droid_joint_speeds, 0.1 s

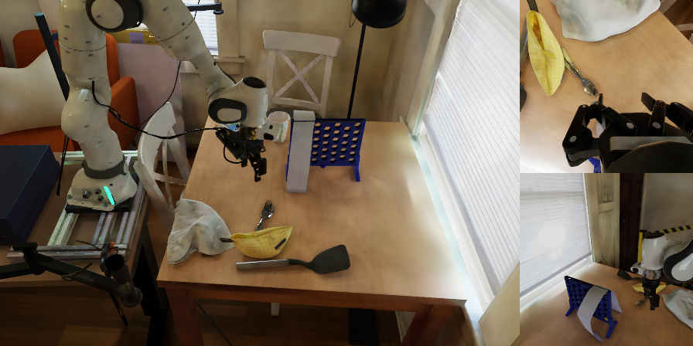R joints 5 12 -2 -143 -2 152 -24, 459 28 118, -5 -2 -100, -50 87 1, 85. Camera 457 -1002 1009, 2 76 -65, 100 -4 0

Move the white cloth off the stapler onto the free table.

[-0.44, -0.26, -0.17, -0.41, 0.01, 0.18, -0.97, 0.02]
